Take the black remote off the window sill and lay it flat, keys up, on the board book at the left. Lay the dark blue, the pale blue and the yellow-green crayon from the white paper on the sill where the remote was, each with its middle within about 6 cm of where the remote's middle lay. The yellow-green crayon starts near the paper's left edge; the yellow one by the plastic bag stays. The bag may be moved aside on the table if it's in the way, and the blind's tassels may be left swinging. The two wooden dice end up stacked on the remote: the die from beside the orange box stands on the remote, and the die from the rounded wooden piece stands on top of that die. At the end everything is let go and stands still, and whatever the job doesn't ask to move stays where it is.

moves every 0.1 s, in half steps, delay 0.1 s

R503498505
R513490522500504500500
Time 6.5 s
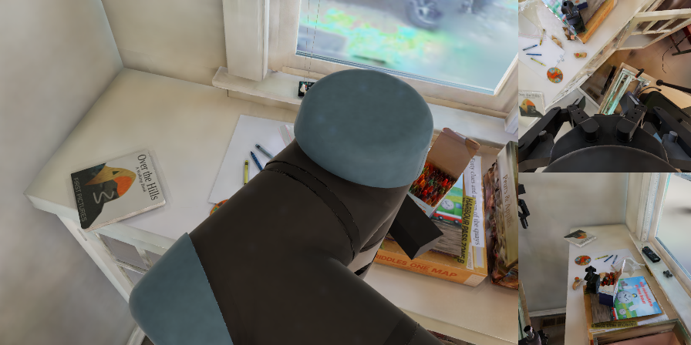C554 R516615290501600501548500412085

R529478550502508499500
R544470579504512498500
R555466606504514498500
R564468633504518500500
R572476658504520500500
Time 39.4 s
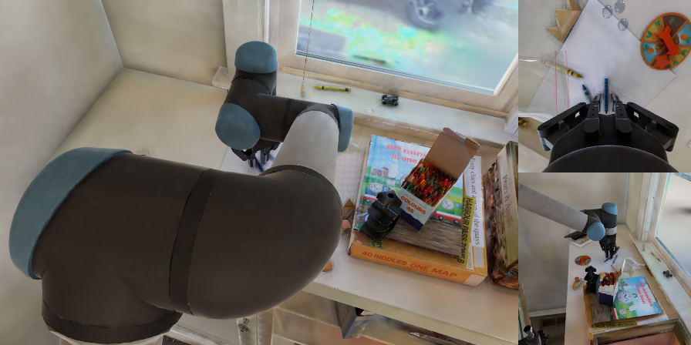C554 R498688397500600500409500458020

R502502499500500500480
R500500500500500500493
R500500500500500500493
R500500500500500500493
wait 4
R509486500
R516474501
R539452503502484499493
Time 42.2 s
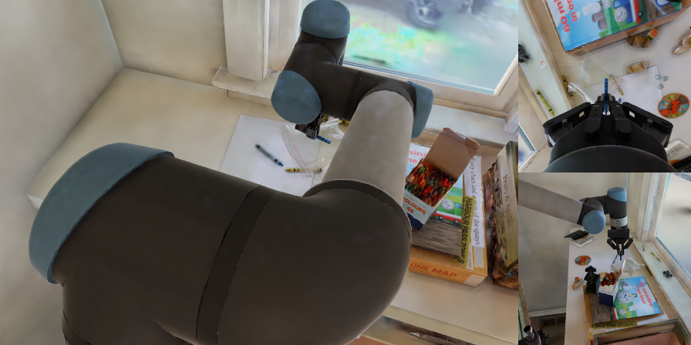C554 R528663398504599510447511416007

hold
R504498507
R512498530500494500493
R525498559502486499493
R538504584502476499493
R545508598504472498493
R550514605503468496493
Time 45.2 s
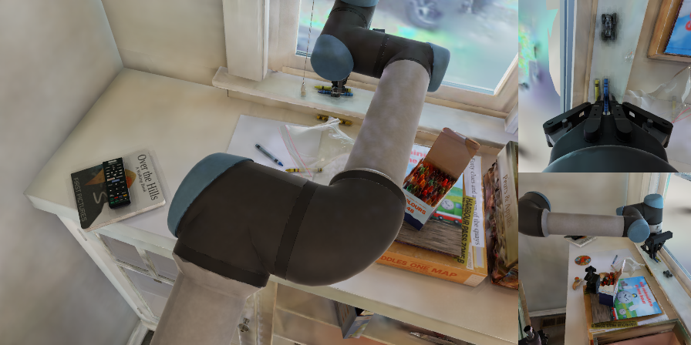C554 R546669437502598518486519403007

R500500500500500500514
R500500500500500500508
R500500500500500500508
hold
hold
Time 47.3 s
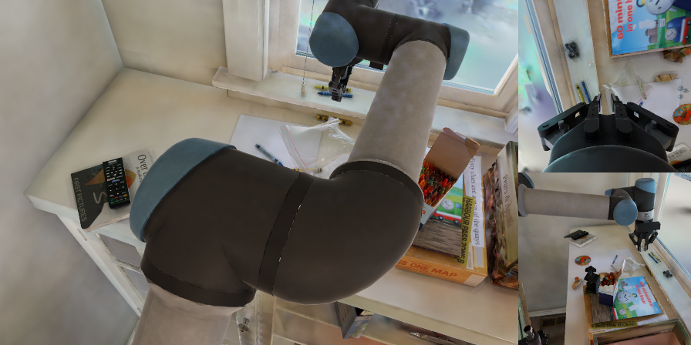C554 R543654419503599510460510409020

hold
R500494500
R500494500
R500496500
hold
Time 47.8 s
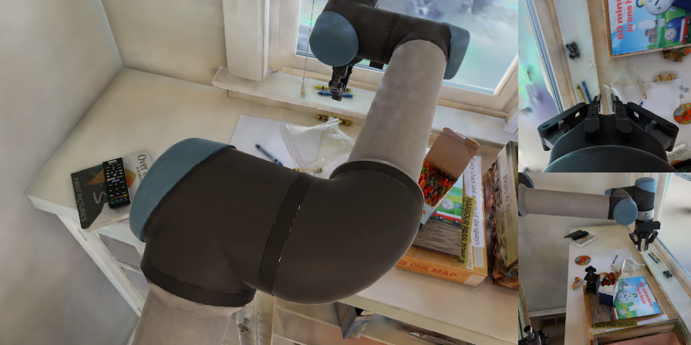C554 R543654419503599510459511409020

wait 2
R488506499500502500500
R461530493496510502500
R420560484496522504500
R385586470492532506500
R364598456492536506500
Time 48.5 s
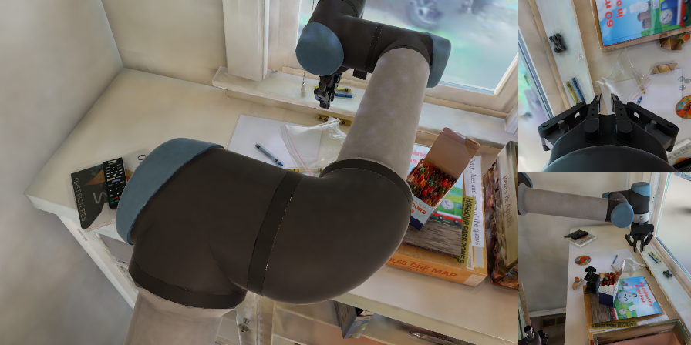C554 R532663417502600508449507414020

R359602445489538505500
R369592438490534503500
R394574444492530502500
R430548459494518501500
R468522480498508501500
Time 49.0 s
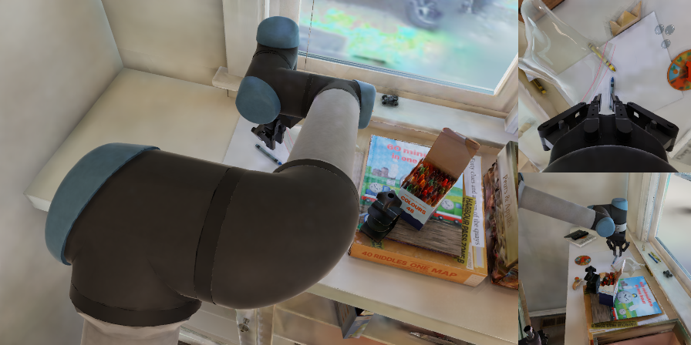C554 R505682404500600500429500430020

R489506496
hold
hold
R497502499
R497502499
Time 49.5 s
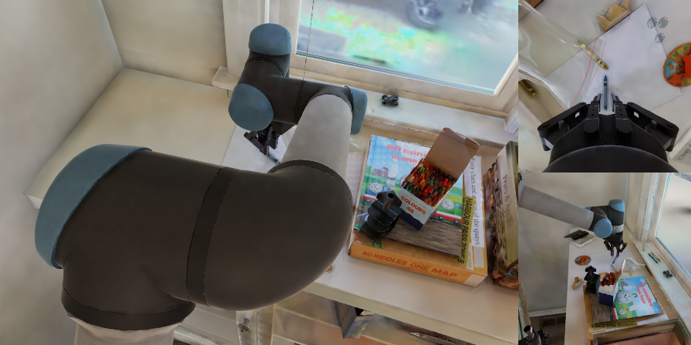C554 R504682404500600500428500430020

R497502499
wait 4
R499512498498502501500
R502522499
R502528499
R503528501
R502522499
R502516499
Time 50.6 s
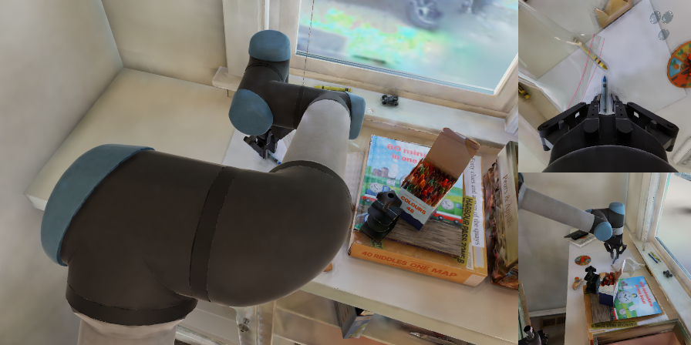C554 R504687404500600500428499431020

R502508499
R502508499
R502506499
R503506501
R501504502500502500479
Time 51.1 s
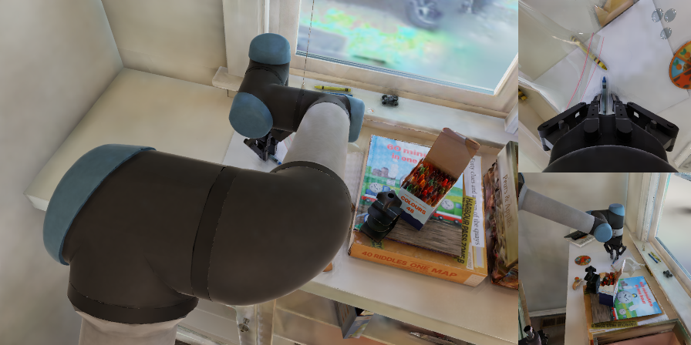C554 R504688404500600499428499431020

R501502502500500500479
R500500500500500500480
R500500500500500500493
R500500500500502500493
R500500500500500500493
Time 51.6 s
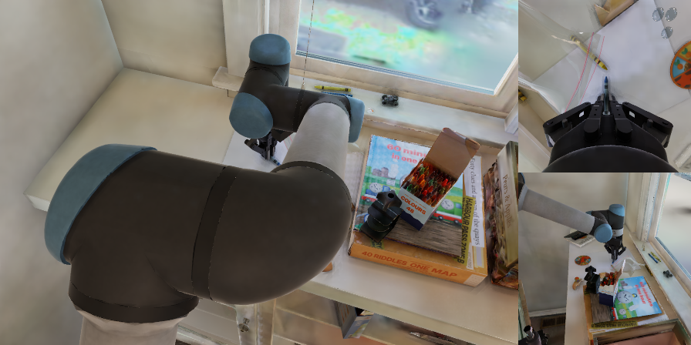C554 R504688404500600500428499431007

hold
hold
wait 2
R499484498
R496468497
R499438494505484497493
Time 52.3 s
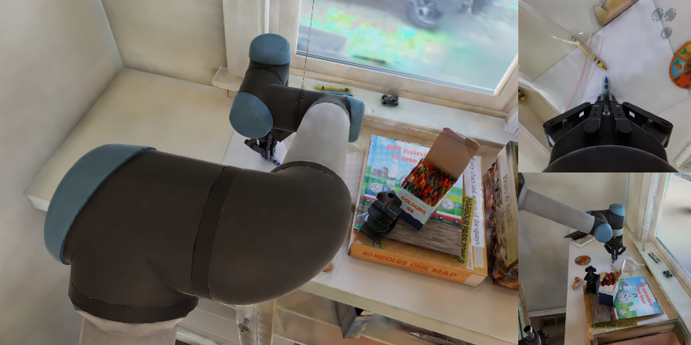C554 R504687403500600499428499431007

R504416494509468496493
R523400493513456494493
R539398494511456495493
R552416492511460495493
R555432493511462495493
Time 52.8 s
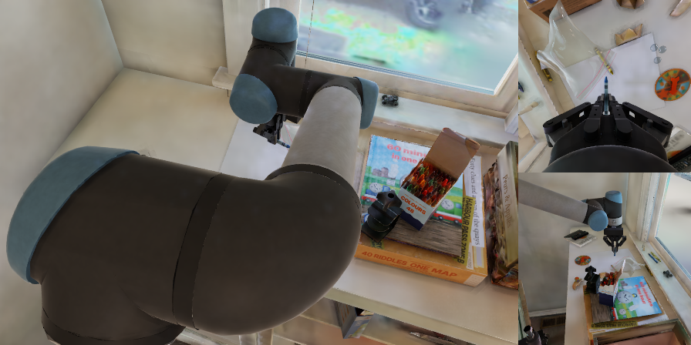C554 R510668402502600506451507413007

R536460496507478496493
R515476499504490498493
R501490502
R501492502
R500492500
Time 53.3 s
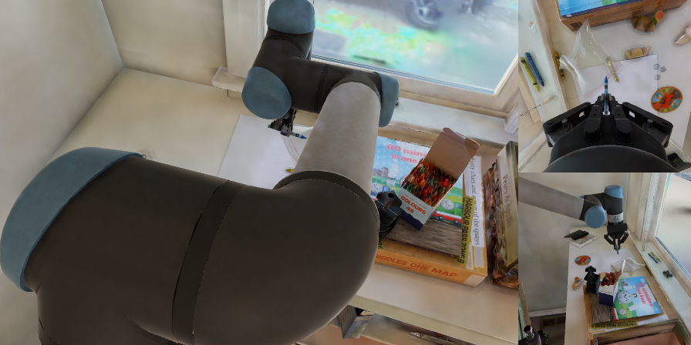C554 R514664401503600509460510409007

R500492500
R500494500
hold
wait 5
R507500510
R528500533502494499493
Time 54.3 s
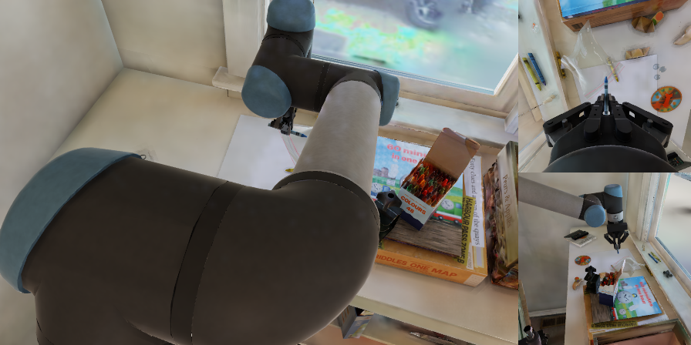C554 R514663401503599510460510409007

R555502564502486499493
R581506587504480498493
R598512598504478498493
R608518596505476497493
R605524586504476498493
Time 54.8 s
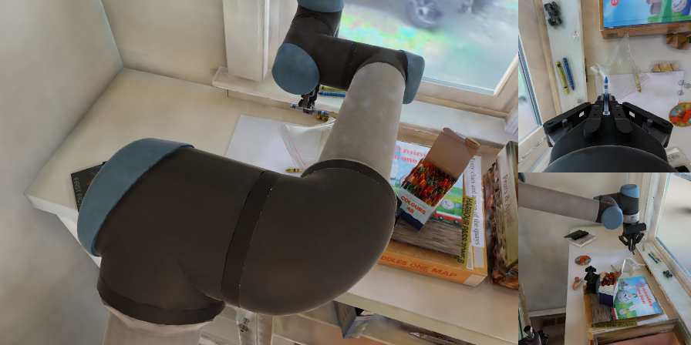C554 R530662418503599514472514405007

R595526569504478498493
R576526549504482498493
R550522529502488499493
R523516511
R505514502
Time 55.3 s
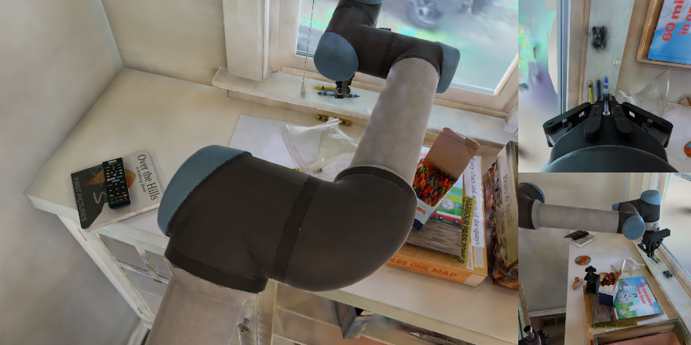C554 R547664431503598518487518403007

R502512499
R502510499
R502510499
R499512498
R500508500
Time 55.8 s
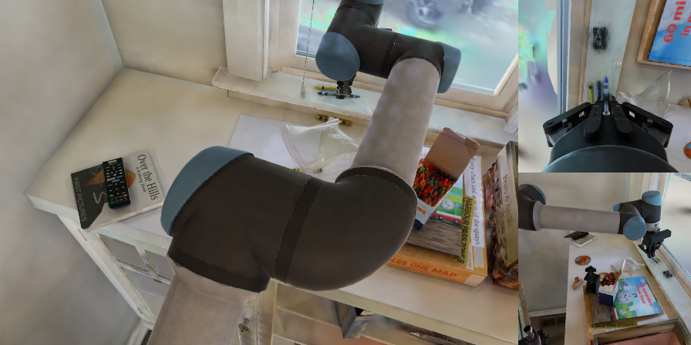C554 R547665431502598517487517402007

R500506500
hold
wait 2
R500512500
R500520500
R500520500
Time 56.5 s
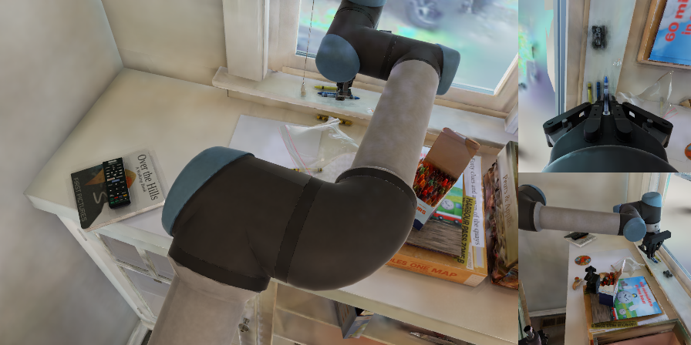C554 R547667431502599517487517402007

R500512500
R500506500
hold
R500502500500500500514
R500502500500500500508
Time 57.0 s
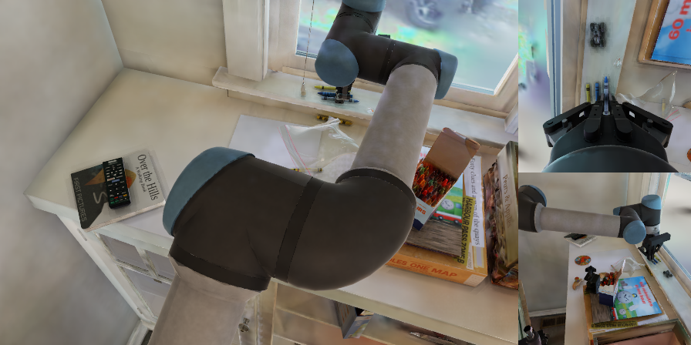C554 R547669431502599517487517402007

R500502500500500500508
hold
hold
hold
hold
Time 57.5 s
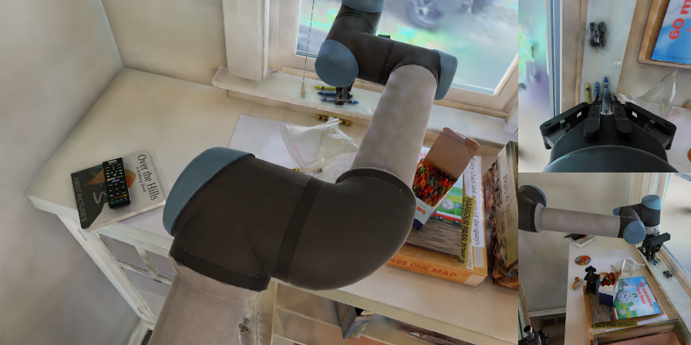C554 R547669431502599517487517402015

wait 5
R499484489
R497468481
R494442452501516502518
R492426430501534502518
R490422418504546503518
R492426426504546503506
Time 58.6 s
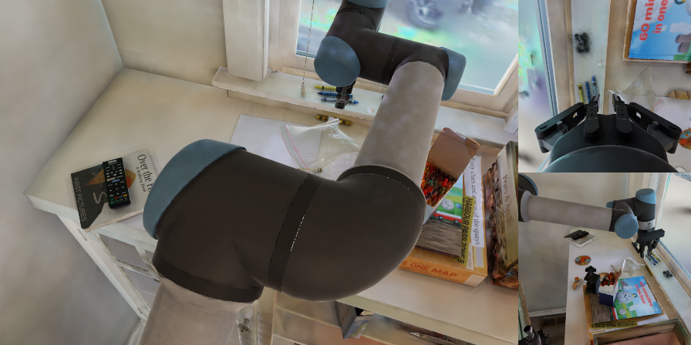C554 R546659420503599516470516406033

R496452455503528501500
R498470483502512499500
R501486502
R500488500
R500488500
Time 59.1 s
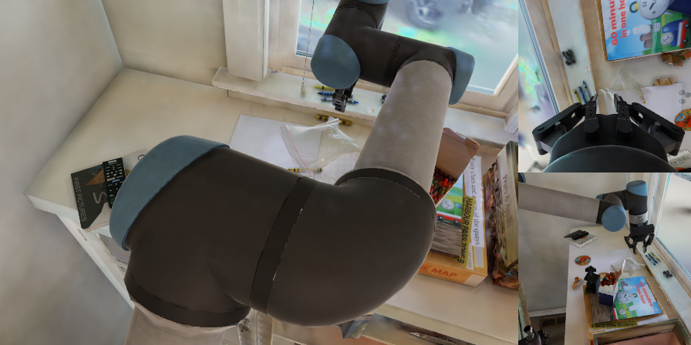C554 R545655414505599516458517411033

R498488501
R498490501
R500494500
R500496500
hold
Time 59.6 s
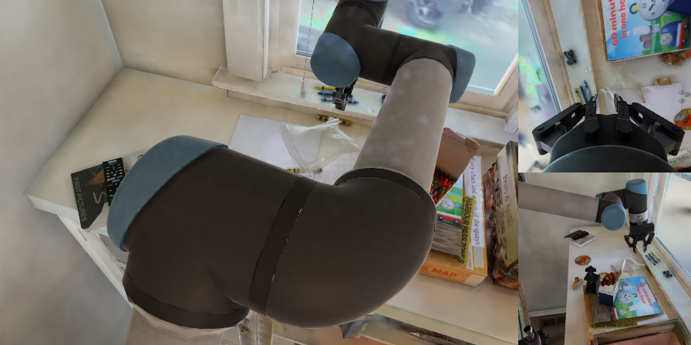C554 R545654414505598517459517411033

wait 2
R501500497500504500500
R501504493499510503500
R501506488499518503500
R502510486500522504500
R504512480500528504500
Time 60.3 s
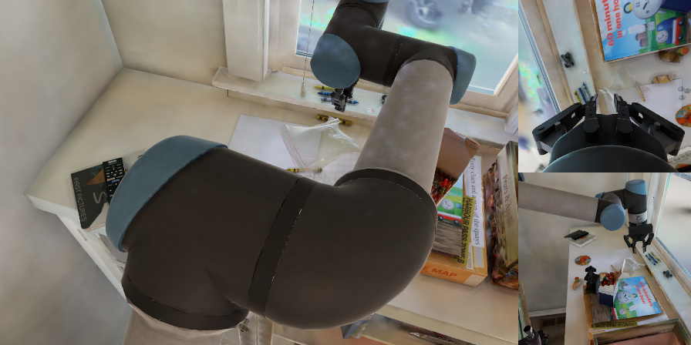C554 R545654412505599516450517415033

R504514478500532504500
R504516473500538504500
R505518470499542507500
R504520467499548507500
R504522464499550507500
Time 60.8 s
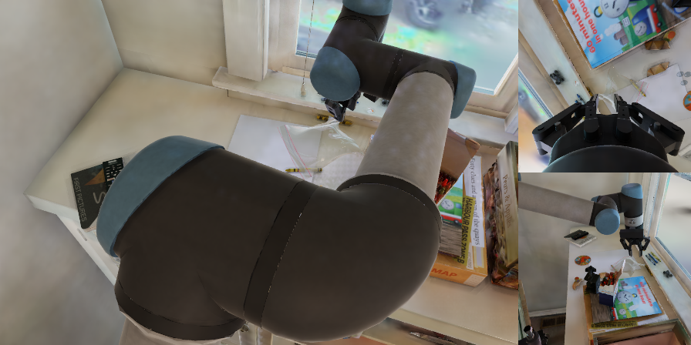C554 R546658406505599514426513434033

R504522462501554506500
R505522460499556507500
R503524456499560507500
R504526453499560507500
R503526452501562506500
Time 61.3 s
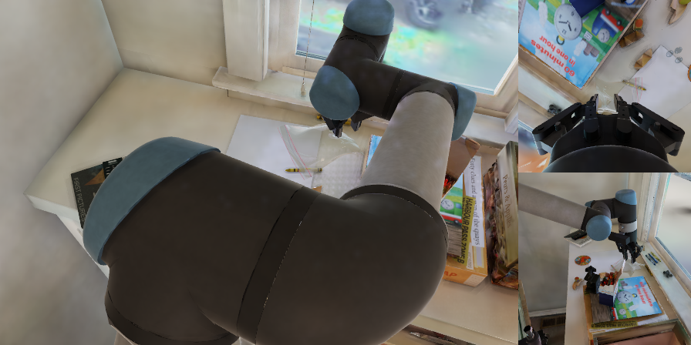C554 R546663397506599511404509472033

R502526450501562506500
R499526449501564506500
R498526447501564506500
R498526447500566504500
R497526445498566505500
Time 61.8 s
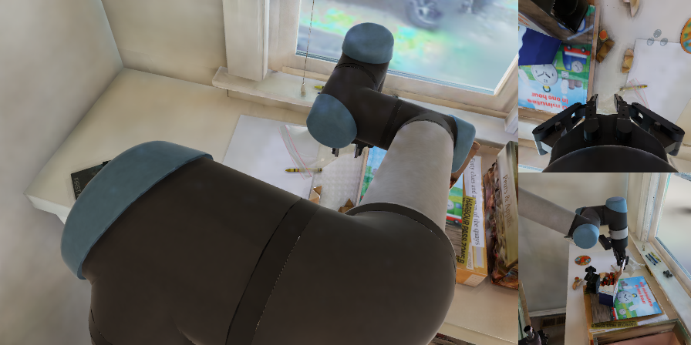C554 R546669386506599509403504523033

R497524445500566504500
R495524445500564504500
R496524446500562504500
R494524447499560503500
R495522449501558502500
